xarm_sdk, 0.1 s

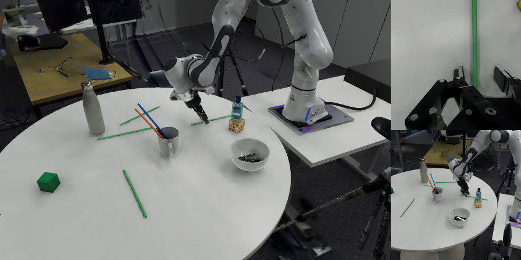R 435 -146 18, -45 2 -89, 1 100 1, 51. Camera 940 903 772, -33 -75 -57, -92 40 0
arm.set_servo_cartesian([435.0, -145.9, 18.4, 179.1, -27.0, 179.7])
arm.set_gripper_position(499)

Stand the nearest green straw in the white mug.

arm.set_servo_cartesian([440.0, -149.3, 14.4, 179.8, -27.0, 179.9])
arm.set_gripper_position(502)
